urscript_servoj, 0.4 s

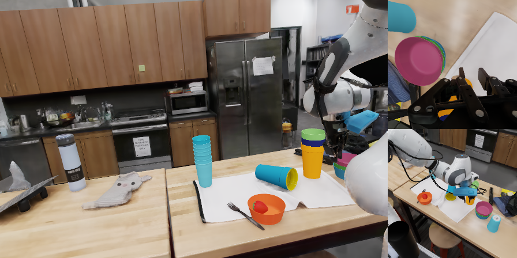R joints -21 -6 -9 -143 -12 145 -38, 416 -262 123, 5 -16 -99, -29 94 -17, 31. Camera -207 435 494, 94 -23 -25, -27 -96 -10
servoj([-0.3682, -0.1061, -0.1606, -2.4978, -0.2170, 2.5243, -0.6603])
rq_move(165)

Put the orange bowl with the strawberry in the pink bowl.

servoj([-0.2955, -0.2379, -0.1343, -2.6185, -0.1032, 2.4153, -0.7182])
rq_move(162)
